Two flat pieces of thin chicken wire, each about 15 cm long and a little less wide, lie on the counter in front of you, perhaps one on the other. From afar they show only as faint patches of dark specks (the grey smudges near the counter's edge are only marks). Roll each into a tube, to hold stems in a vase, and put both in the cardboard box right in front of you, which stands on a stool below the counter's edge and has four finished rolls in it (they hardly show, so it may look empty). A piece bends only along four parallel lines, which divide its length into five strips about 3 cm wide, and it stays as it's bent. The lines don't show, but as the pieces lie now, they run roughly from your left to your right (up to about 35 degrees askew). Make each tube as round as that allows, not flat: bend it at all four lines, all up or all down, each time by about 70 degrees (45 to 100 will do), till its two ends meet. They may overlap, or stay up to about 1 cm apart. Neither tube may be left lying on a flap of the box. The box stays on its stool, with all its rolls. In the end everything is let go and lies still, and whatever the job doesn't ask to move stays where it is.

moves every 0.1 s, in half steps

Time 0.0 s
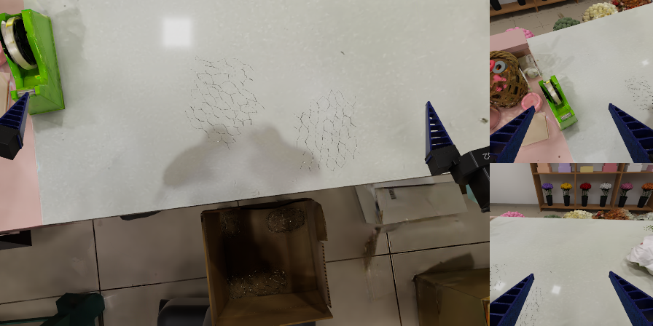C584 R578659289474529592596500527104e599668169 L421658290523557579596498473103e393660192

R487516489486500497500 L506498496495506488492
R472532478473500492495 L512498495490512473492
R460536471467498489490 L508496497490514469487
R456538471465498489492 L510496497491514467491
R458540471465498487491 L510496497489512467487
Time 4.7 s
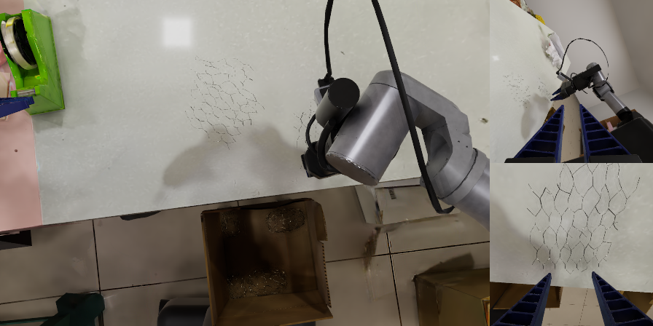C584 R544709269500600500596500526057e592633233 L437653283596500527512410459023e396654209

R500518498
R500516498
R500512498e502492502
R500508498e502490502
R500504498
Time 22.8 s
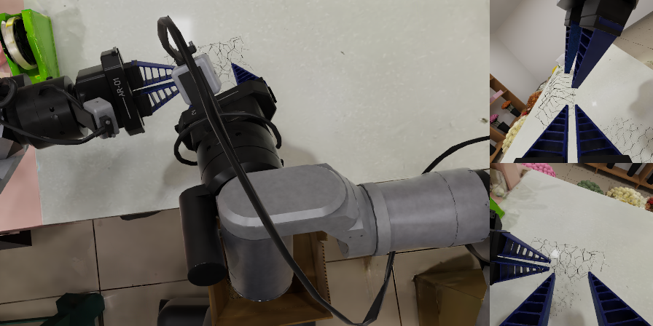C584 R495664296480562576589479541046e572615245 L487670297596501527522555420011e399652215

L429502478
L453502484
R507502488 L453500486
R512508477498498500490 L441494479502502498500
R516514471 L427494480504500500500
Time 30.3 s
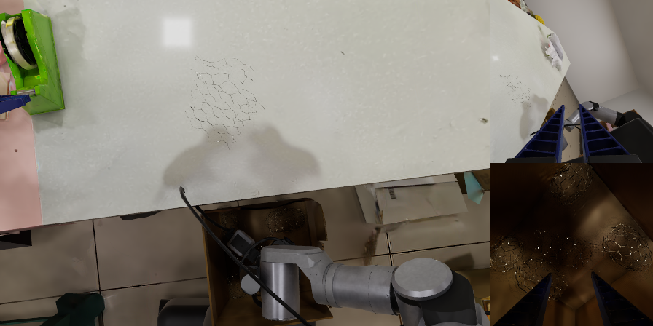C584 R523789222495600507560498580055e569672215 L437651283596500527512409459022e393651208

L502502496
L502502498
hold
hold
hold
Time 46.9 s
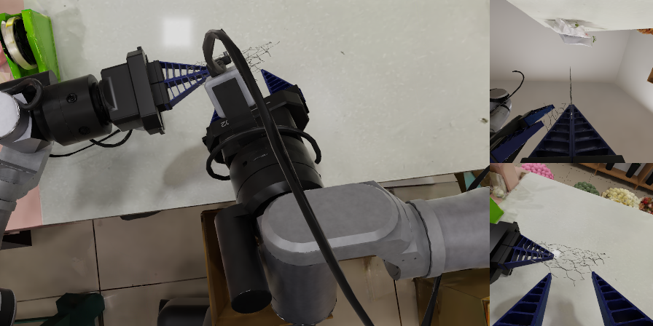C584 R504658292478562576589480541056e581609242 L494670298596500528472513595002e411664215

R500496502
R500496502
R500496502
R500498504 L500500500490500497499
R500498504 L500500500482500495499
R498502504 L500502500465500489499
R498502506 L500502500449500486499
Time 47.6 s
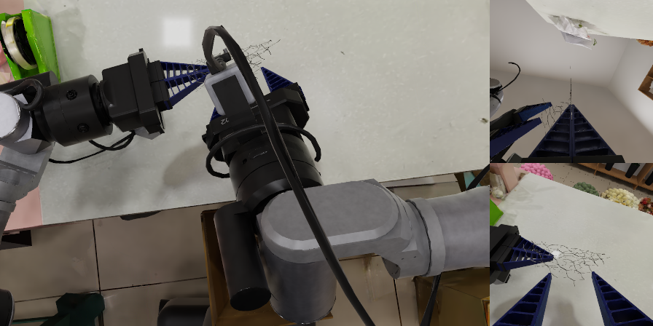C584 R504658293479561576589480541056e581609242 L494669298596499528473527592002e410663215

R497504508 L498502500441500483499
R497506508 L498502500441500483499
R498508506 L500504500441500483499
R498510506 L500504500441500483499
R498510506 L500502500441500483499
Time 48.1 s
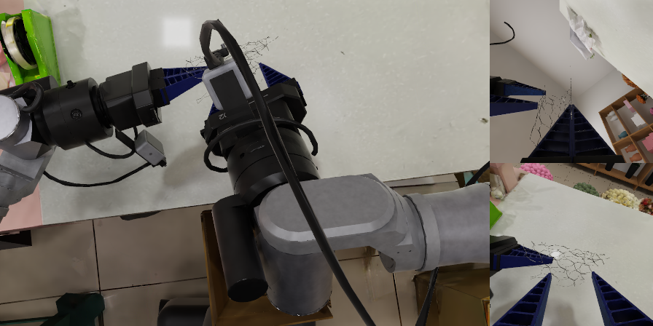C584 R503659294479561576589480541056e580610242 L494670298596499528482575563002e407661215

R498510504 L500502500441500483499
R500512502 L500500500443502486499
R500512502 L500500500445502486499
R500510500 L500500500461500489499e496496500
R500510500 L500502500475500492499e498502498
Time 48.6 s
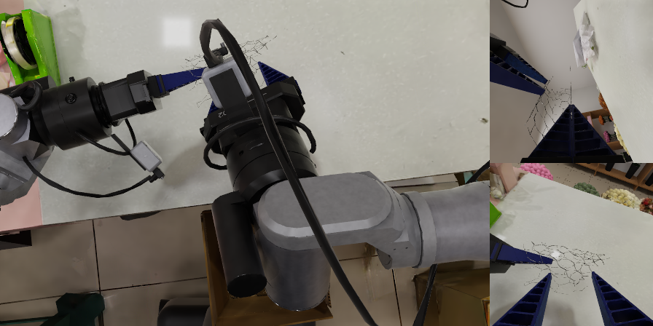C584 R503660295478561576589480541056e580611242 L494670298596500528494598519002e404657216

R500508500 L500500500488500495514
R500506498 L500500500496500500513
R500506498 L500500500498500500510
R500504498
hold
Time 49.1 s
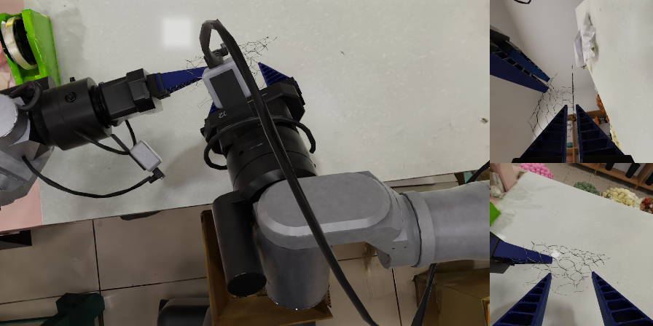C584 R503661295479561576589480541056e580611242 L494670298596500528496599515014e404657215

hold
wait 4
R493496517
R487492533
R492492527
R492492525 L500500500502500500500
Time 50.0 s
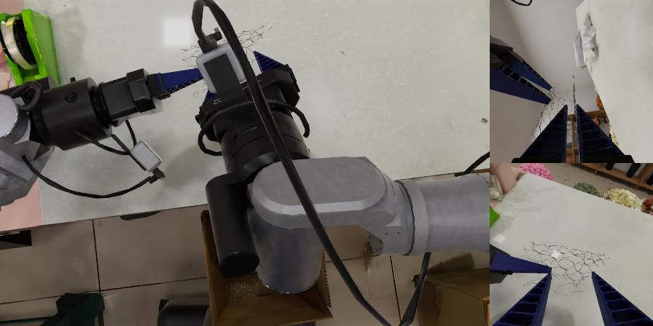C584 R501661299478562576589480541056e578611243 L494670298596500528496599515014e404657216

R490490525
R494490526
R497492514 L500500502502500500486
R500496506 L500500502502500500486
hold
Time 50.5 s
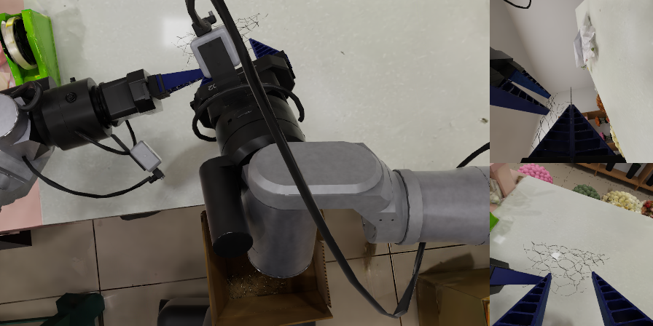C584 R500659303478561576589480541056e577611243 L494670298596500528496599516002e404657216

hold
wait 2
L500498500492500497499
R500502500 L500498498482500495499
R500504498 L500500498465500489499
R500506498 L500502500451500486499
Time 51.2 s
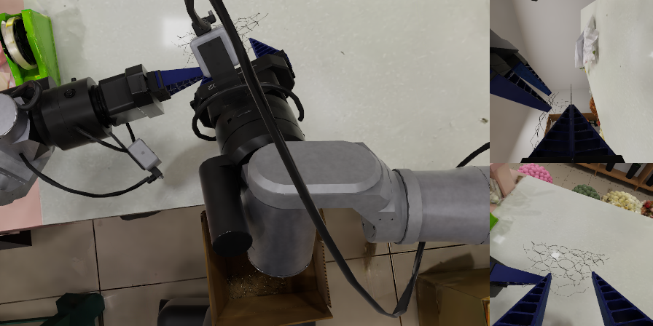C584 R500660303479561576589480541056e577611243 L494669298596499528502600497002e403656216

R500508498 L500504500445500486499
R500508496 L500504500445500486499
R500508494 L498506498445500486499
R500508494 L498506498443500486499
R501508492 L498506500443502486499
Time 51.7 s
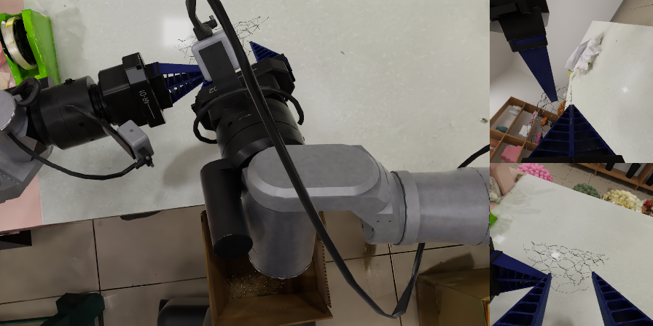C584 R500661302479561576589480541056e577612243 L494669298596499528516584448002e401652218

R503506492 L500504500445502486499e502500502
R501506490 L498504500445500486499e502504498
R501504490 L498502502447498484499
R501504492 L498506502461498489499
R498502494 L498506502474500494499
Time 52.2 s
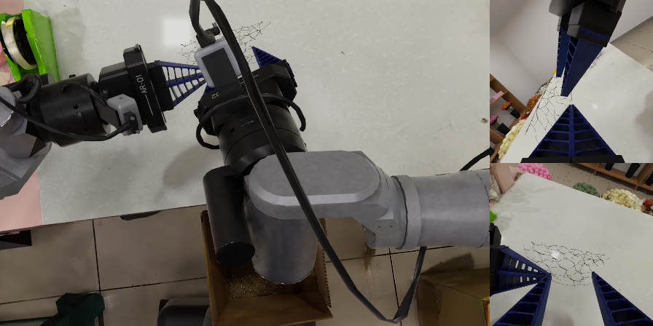C584 R501662301479561576589480541056e578613243 L495669298596498527524554419002e401651219

R498502496 L496506502488500499514
R498502496 L496504502496500502509
R498500498 L496506502498498502506e500508494
R500500498 L498506500e502510494
hold
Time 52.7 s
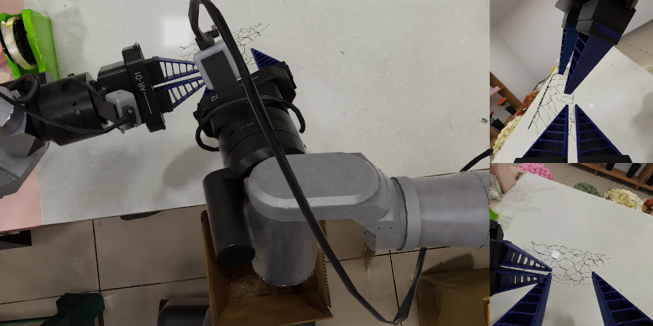C584 R500663300479561576589480541056e578613243 L494670298596500528524549417011e401651219

hold
hold
hold
hold
hold
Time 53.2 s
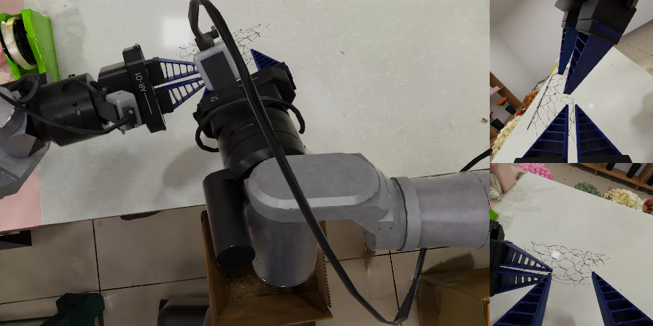C584 R500663300478561576589480541056e578613243 L494670298596500528525549416011e401651218

hold
hold
L478500494
L457500489
L437500485
L433500481
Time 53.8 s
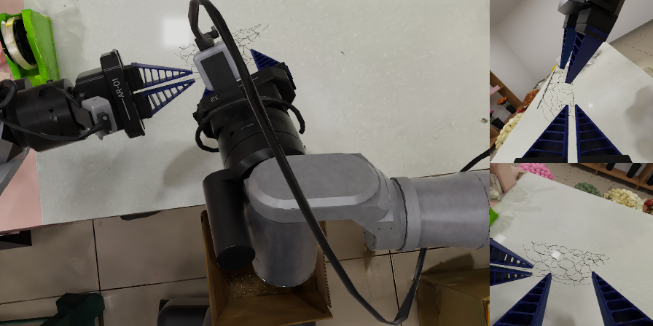C584 R500663300478561576589480541056e578613243 L485670296596500528524549416011e397650215

L429502480
L453502486
R505506484498496500490 L451498488e488504477
R510512469498494498490 L439494483e484502473
R510512469498494496490 L437494487
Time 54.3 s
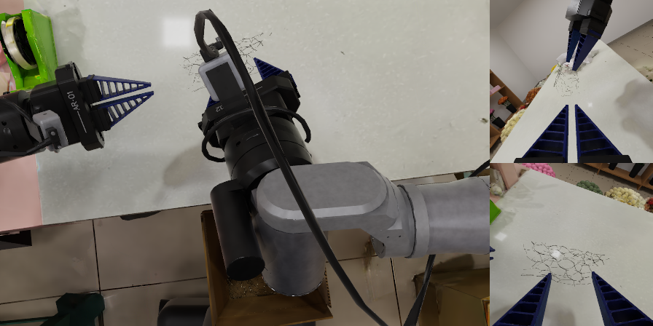C584 R502664297477562575588480544056e581613242 L471669291596500527524549416011e392649208

R511514459495486492490 L439486487500500500540
R518518447491478489490 L437474485500500500540
R516516451493478491490 L445476490500498500530
R516518447493476489490 L451470488500498500540
R519522437489474487490 L449462486500500500538
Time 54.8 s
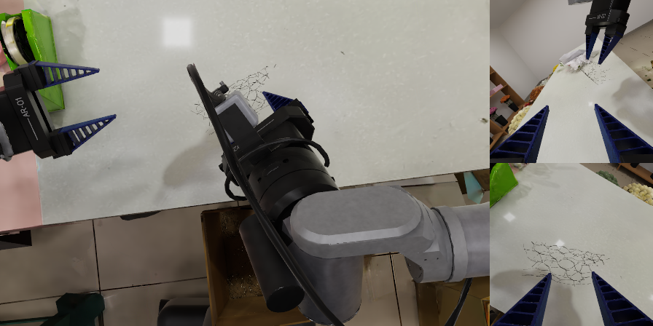C584 R506668286471568567578476558056e588611238 L458664288596500528525549416064e387644204

R516516451491480489490e527504484 L461466489500500500524e487490483
R514514453493480489490e527506484 L474480494500500500521e495500488
R519520441491474489490 L478482494502500498516
R516516453493480491490 L484486497500500500509
R516516453493480491490 L490494499
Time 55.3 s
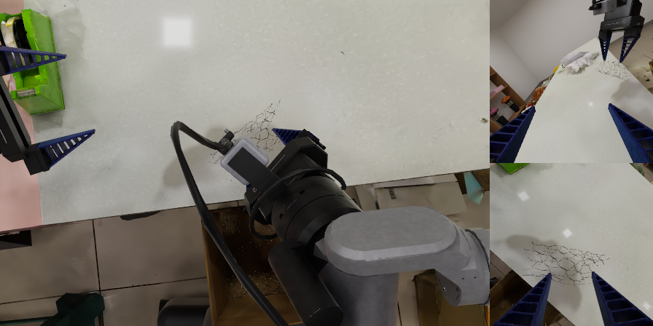C584 R511673271466577554560474576056e596610233 L451658286596500528524549416103e384641201

R517520441491474487490
R516516453493480489490
R514518451491480489490
R519524441489474487490
R516520455493480491490e517506487
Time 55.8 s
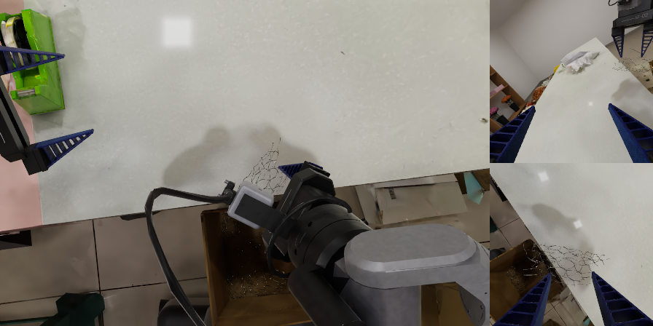C584 R515678257465585540541476588056e600608229 L451658286596500528524549416103e384641201

R516522455493480491490e513510489
R516528443491474487490
R514522453493480491490
R514526453491480491490
R516534445489476487490
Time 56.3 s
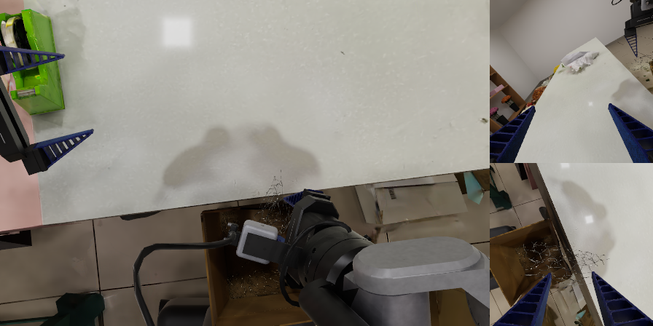C584 R519683247466590528522479595056e603609227 L451657286596500528524549416103e384641201

R511528457493482489490
R509532457495480490490
R512542449493474487490
R509536459491480491490
R503516482496492496490e498520502
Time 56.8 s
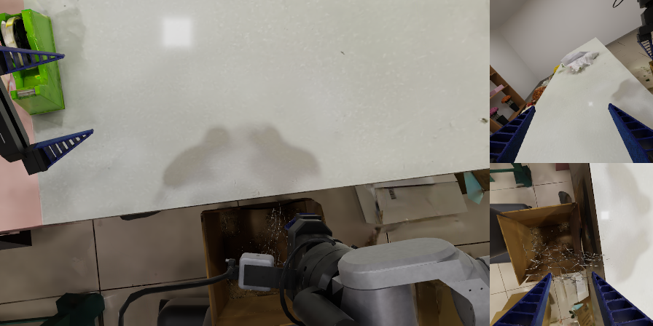C584 R522692235472595513501487599056e601612229 L451657286596500528524549416103e384641201

R500504496e500514500
hold
hold
hold
R501524492498492498490
R501550486494484494490
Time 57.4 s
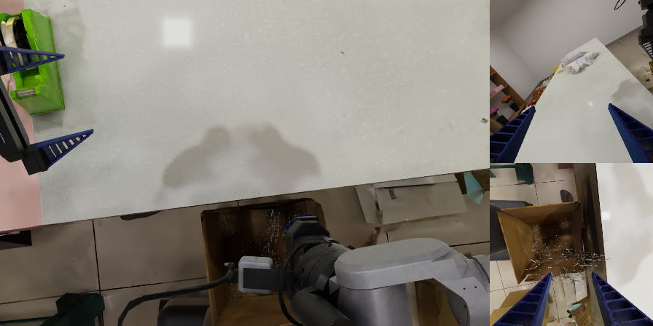C584 R522696234473596511496488599056e600616230 L451657286596500528524549416103e384641201

R504568478491482491490
R506570478493482491490
R506572476493482491490
R503546484494490494490
R503546488496494496490
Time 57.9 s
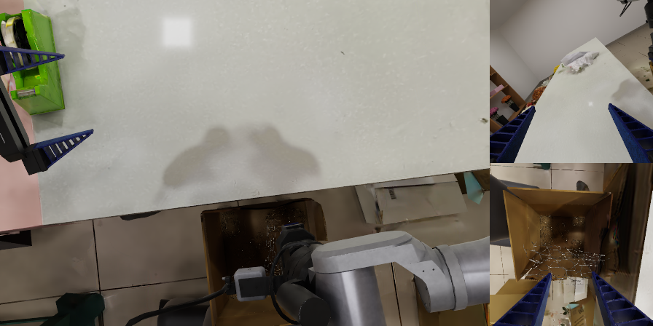C584 R522711230478598503482493598056e597626232 L451657286596500528524549416103e384641201

R503560488498494498490
R506574478496494496490e495560488
R505546486e497542490
R503548488
R502562496
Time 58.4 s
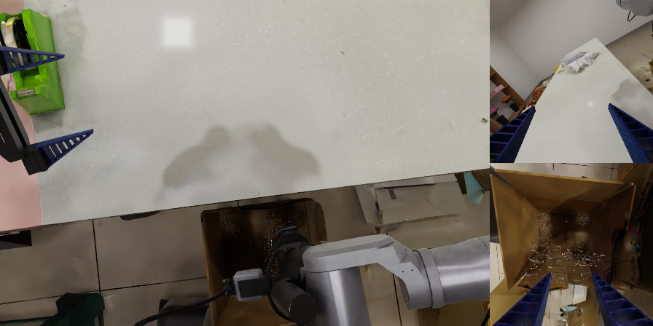C584 R523725227480598502478494597056e595636230 L451657286596500528524549416103e384641201

R503576486
R503548492
R502548494
R502562502
R504576496
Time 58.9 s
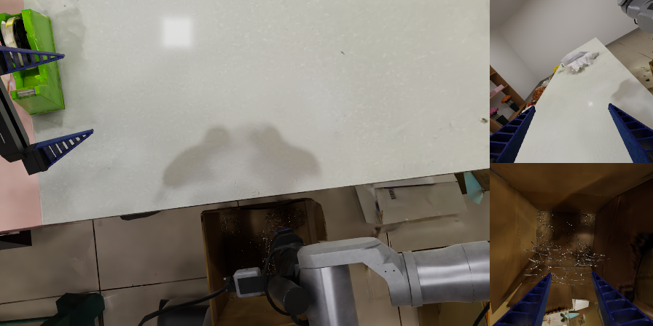C584 R523738226480598501478494597056e594644227 L451657286596500528524549416103e384641201

R504550498e497532482
R502550498e498534480
R500562502
R502574498
R504548498
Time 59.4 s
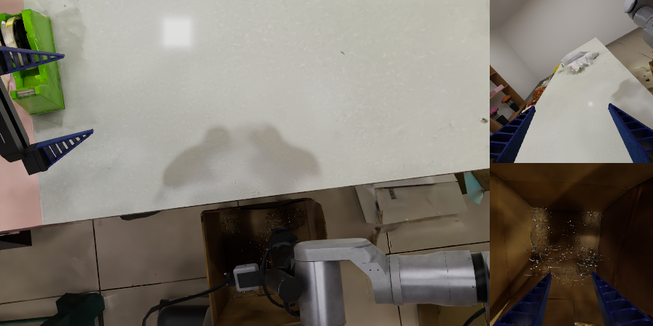C584 R523755226480598501478495597056e591653223 L451657286596500528524549416103e384641201

R504548498
R500564502
R504572496
R506548498
R504540500
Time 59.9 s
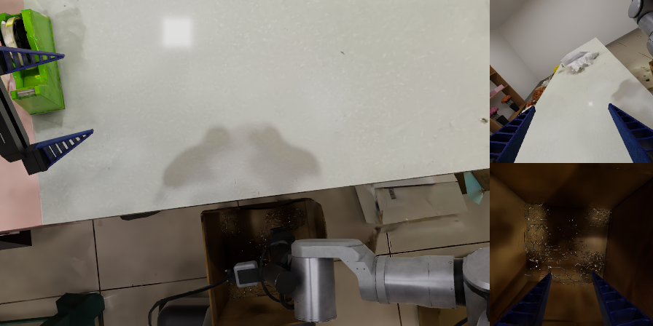C584 R523768226480598501478495598056e587659220 L451657286596500528524549416103e384641201

R502538502
R504536498e491522483
R504530500e493518485
R500524500
R500520502
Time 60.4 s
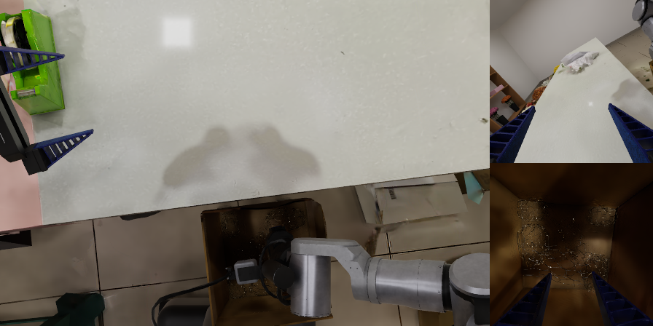C584 R523775226480598501478495598056e585663218 L451657286596500528524549416103e384641201

R500518500
R502516500
R502516500
R502516500
R500510498
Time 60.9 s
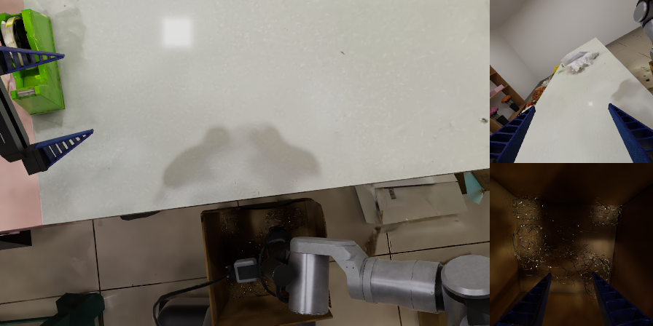C584 R523779226480598501479495598056e583665217 L451657286596500528524549416103e384641201

R502504500500500500514
R500502500500500500510
R502502500500500500508
hold
hold
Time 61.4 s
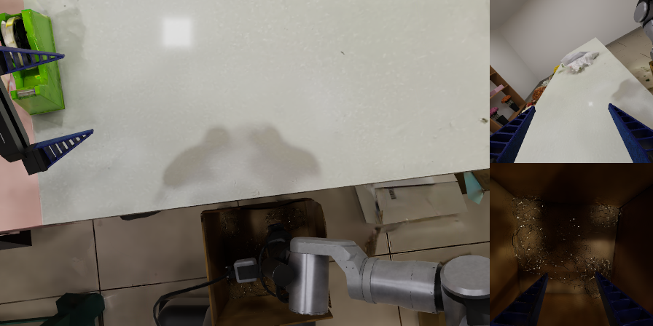C584 R523779226480598501479495598065e583665217 L451657286596500528524549416103e384641201

hold
hold
hold
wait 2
R500478500
R500458500
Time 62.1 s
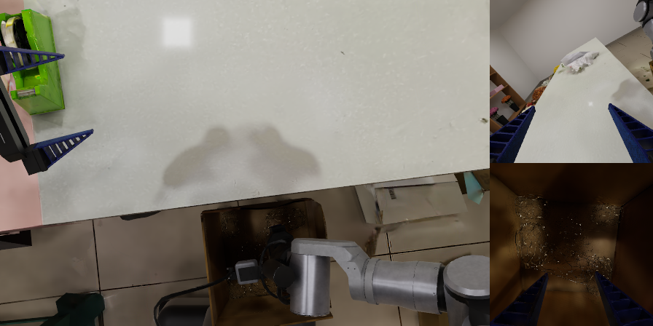C584 R524777225480598501478495598065e584664217 L451657286596500528524549416103e384641201

R496424504
R494402504
R492390503
R492386501
R492384503
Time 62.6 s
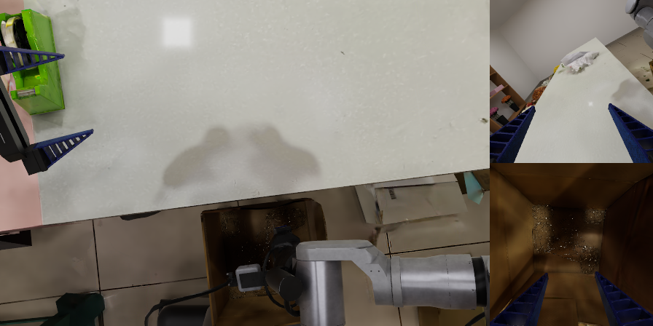C584 R524752225481598500479495598065e592653222 L451657286596500528524549416103e384641201

R492384503e527458510
R494384506e523460508
R494384506
R495384518502498502519
R494386528502498502519
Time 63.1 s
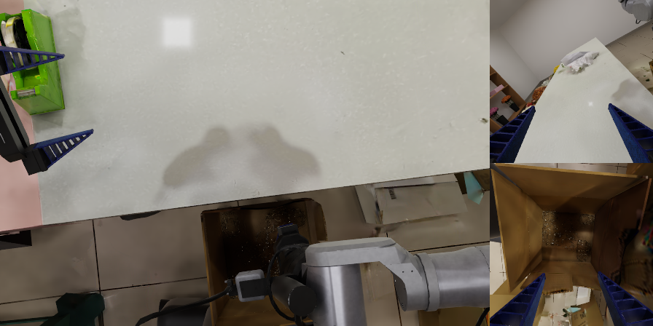C584 R524724227480598499478497598078e597641226 L451657286596500528524549416103e384641201

R494392546504500502531
R496396556504500500521
R497436540504500500512e501470510
R496478520e500498500
hold
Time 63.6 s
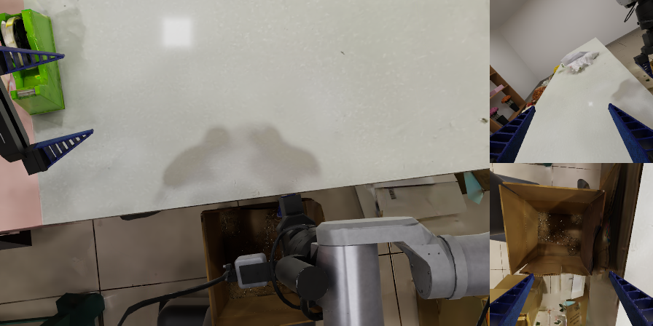C584 R523708234480598501479495598103e598631230 L451657286596500528524549416103e384641201

hold
hold
hold
hold
hold
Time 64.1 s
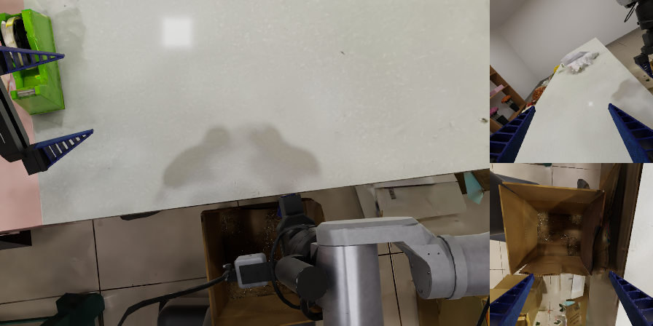C584 R523708234480598501479495598103e598631230 L451657286596500528524549416103e384641201

hold
hold
hold
hold
hold
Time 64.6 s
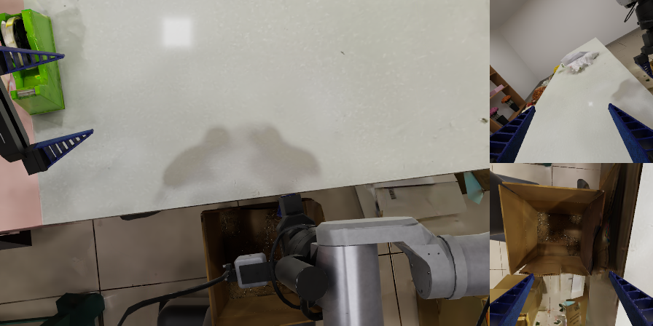C584 R523708234480598501479495598103e598631230 L451657286596500528524549416103e384641201

hold
hold
hold
hold
hold
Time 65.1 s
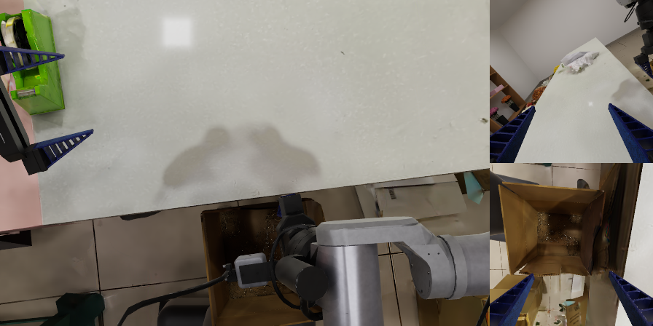C584 R523708234480598501479495598103e598631230 L451657286596500528524549416103e384641201

done
